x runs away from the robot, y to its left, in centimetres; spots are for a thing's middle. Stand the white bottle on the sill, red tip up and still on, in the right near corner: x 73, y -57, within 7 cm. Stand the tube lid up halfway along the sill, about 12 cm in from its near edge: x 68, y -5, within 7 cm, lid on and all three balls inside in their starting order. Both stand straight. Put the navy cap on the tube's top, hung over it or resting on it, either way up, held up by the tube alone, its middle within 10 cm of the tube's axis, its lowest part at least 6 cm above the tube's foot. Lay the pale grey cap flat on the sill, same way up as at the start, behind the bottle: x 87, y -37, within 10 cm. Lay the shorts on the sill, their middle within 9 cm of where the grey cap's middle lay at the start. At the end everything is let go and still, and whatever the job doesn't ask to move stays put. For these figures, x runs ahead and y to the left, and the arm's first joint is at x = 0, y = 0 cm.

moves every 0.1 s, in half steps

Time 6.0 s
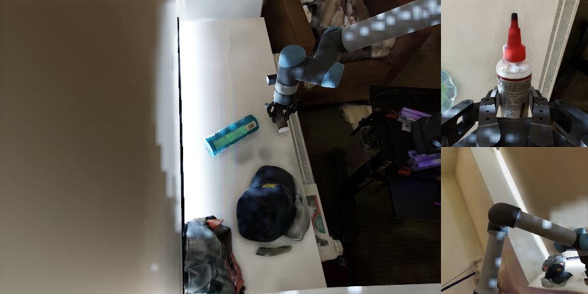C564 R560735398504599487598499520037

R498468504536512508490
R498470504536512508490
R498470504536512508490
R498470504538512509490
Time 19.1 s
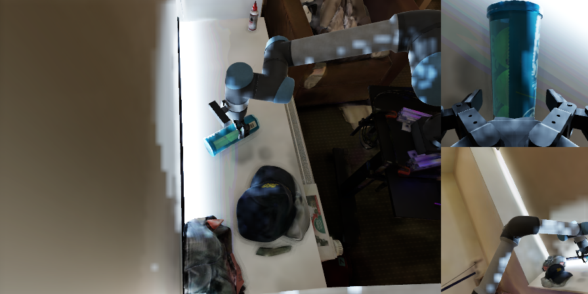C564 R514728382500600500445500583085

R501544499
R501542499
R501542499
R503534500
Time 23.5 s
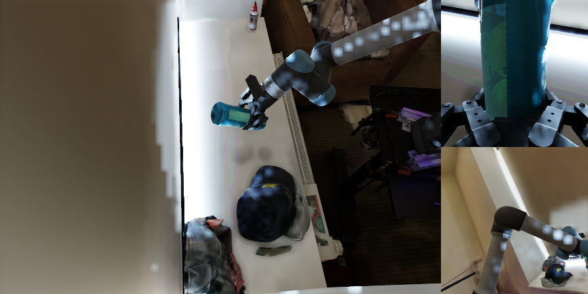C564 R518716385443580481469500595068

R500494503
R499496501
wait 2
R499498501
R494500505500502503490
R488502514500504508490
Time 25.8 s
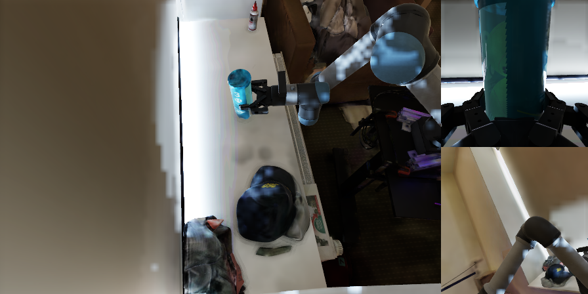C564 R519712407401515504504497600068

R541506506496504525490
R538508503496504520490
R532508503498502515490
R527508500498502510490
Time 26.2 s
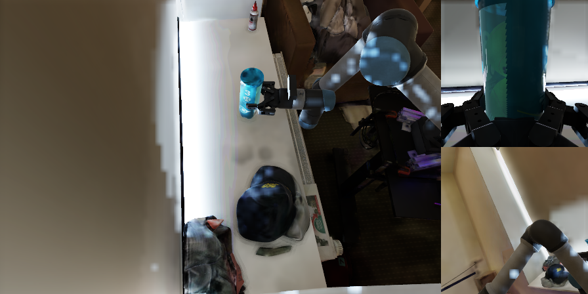C564 R525711408400502506506499600068

R517510501498502507490
R508510500
R503512500
R501510499
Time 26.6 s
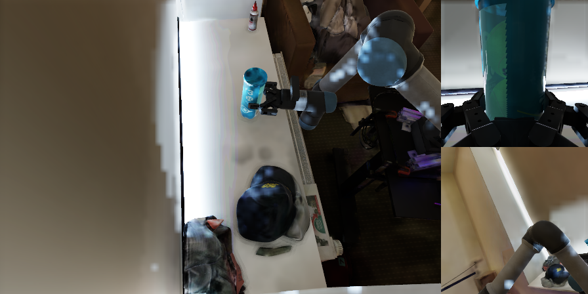C564 R527711408400499507507500600068

R501510499
R501510499
R500506500
R500504500
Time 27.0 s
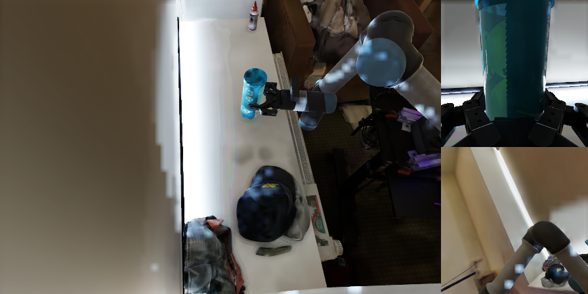C564 R527712408400500507507500600068

hold
R500512500
R500518500
R500526500
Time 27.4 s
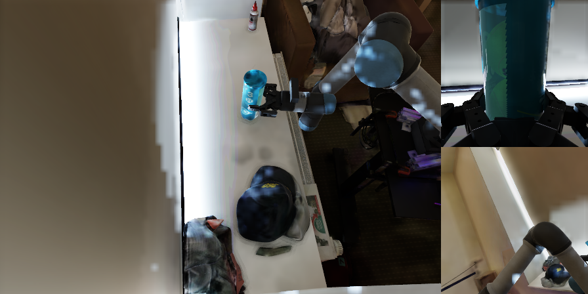C564 R527715408400500507507500600068

R500524500
R500520500
R499512499
R497508500
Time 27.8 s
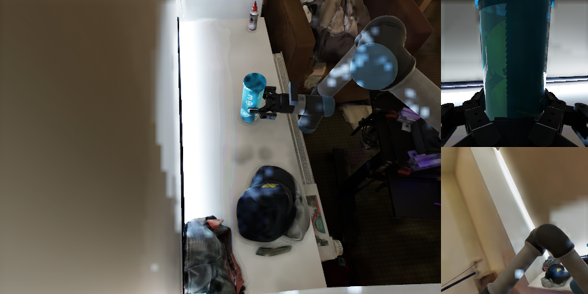C564 R527718408400500507507500600068

R497508500
R499506501500500500516
R500506500500500500516
R500504500499500499516
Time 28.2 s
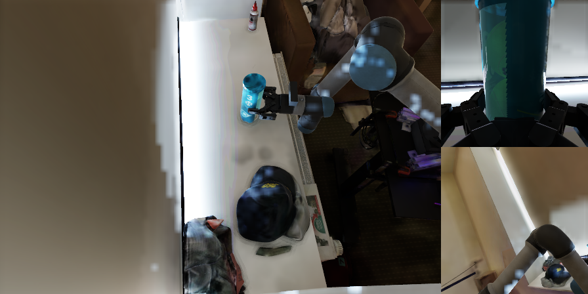C564 R527719408400500507507500600078

R500504500499500499513
hold
hold
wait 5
R513500499
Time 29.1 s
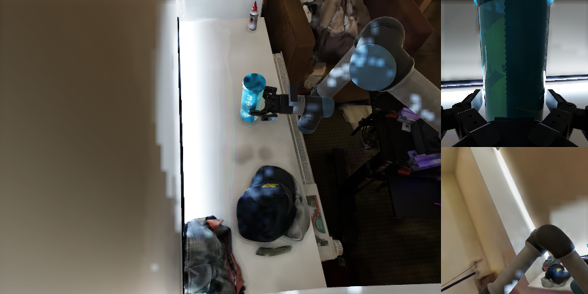C564 R527719408400500507507500600084

R524500500
R533498498
R531496499
R533494498
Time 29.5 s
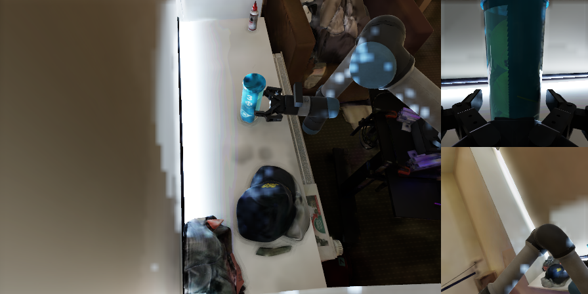C564 R533720407400501507507501600084

R534494499
R534494499
R523494501
R521494500
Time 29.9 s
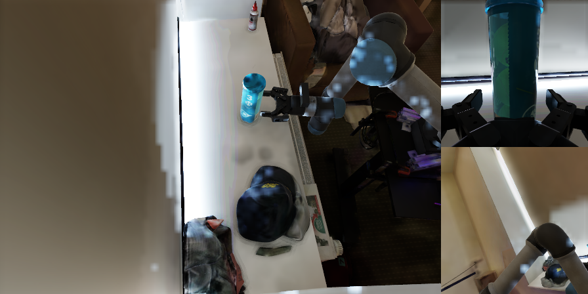C564 R538720407400501507507501600084

R524494500
R524494500
R524490500502500493491
R524486500501500486491
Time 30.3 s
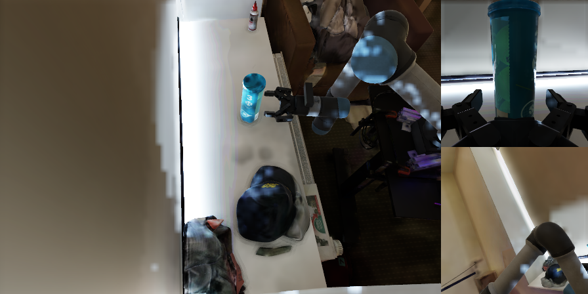C564 R542719406400503507507500600080

R524484500499500484491
R523482501500500482485
R521478500500500476486
R520480501498498477486
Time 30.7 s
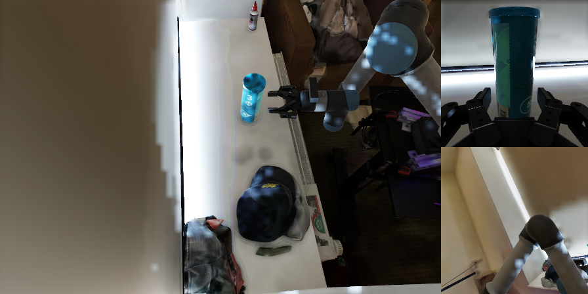C564 R546717406402517507507500600062

R518478500498500477485
R523480501499500474486
R521480500500500476487
R520480501498500477485
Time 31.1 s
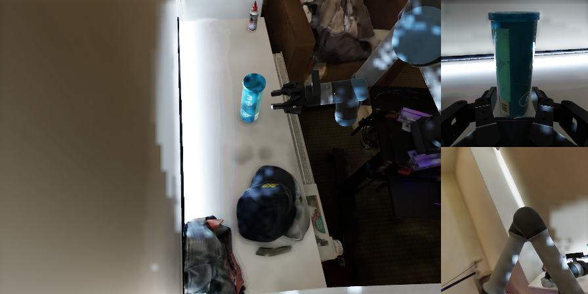C564 R550714406405532506507500600048

R520480498499500474486
R518478500498500477486
R510486499501500489500
R503494500
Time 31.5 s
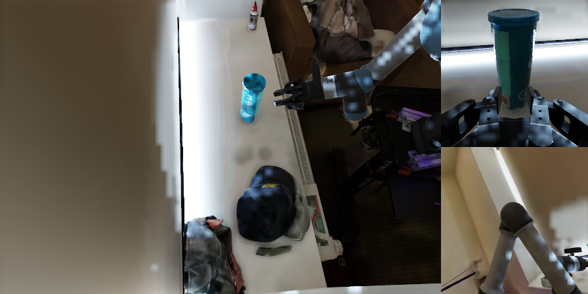C564 R552711406410542506507500600034

hold
hold
hold
R501502499501498499500
R499506493507494496500
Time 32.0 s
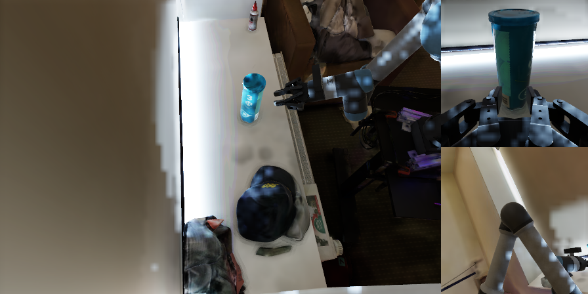C564 R552712406410543506506500600034

R496516487513488494500
R494524481519482488500
R494532476526478484500
R493538468531472480500
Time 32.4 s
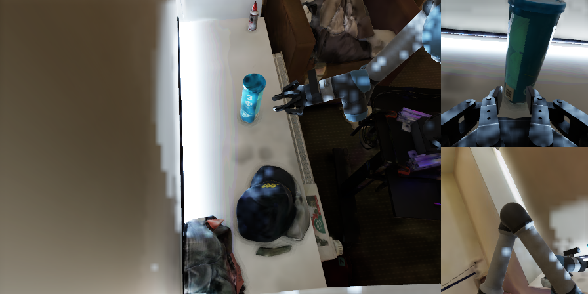C564 R551717402413549502494487599034

R495540464534468481500
R495542461535462482500
R497544457536458481500
R500546455536456481500
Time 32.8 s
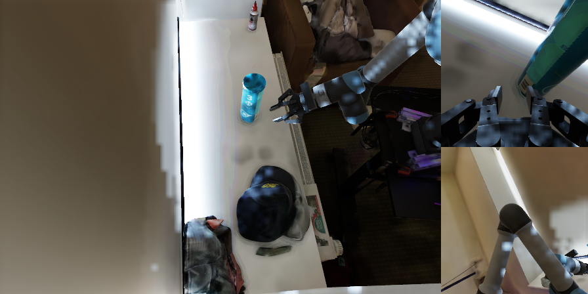C564 R551725395421561494469468589034

R502546455535454482500
R505542455533454486500
R505538458530456486500
R506534459526460487500
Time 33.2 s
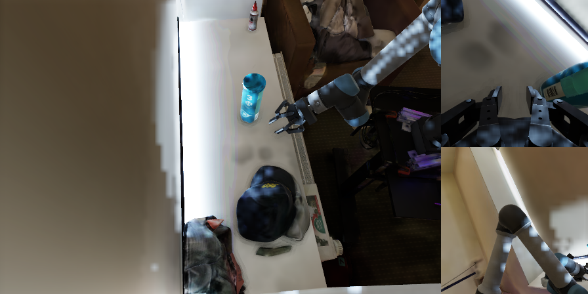C564 R552733387430570486442456569034

R506530465523464490500
R506522471517468492500
R504516478514476495500
R504510486507484496500
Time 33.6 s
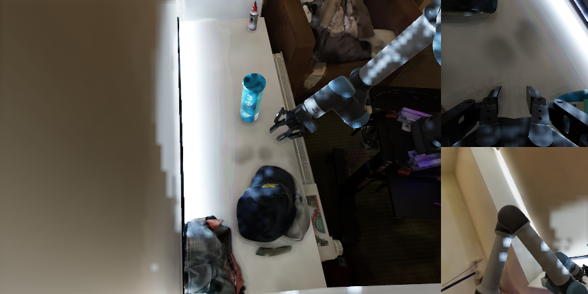C564 R554737382437575482429452552034

R500502494504492499500
R499500499
hold
hold
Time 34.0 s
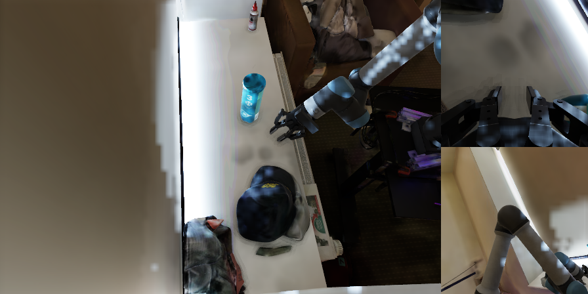C564 R554738382438576481427452549034

hold
R497498497501498501500
R492496491505490503500
R485494481510478505500
R479492471515466508500
R475488460519456510500
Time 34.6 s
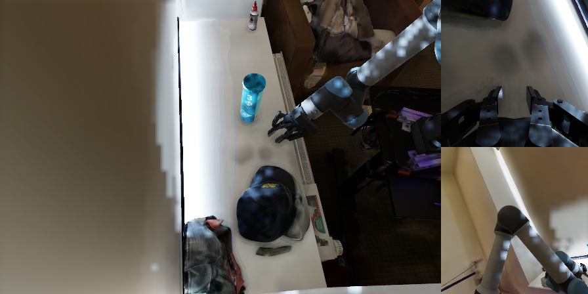C564 R551737378438575477423447535034

R470484454522450513500
R469482450525446513500
R469480447526442517500
R469478445526442520500
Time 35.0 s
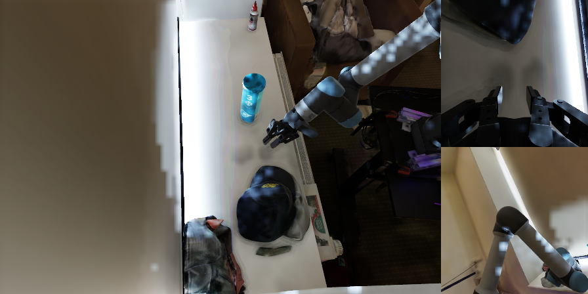C564 R546733369441574468422437498034

R470476446524442521500
R474476448523448520500
R478480452519452518500
R481480458515460516500
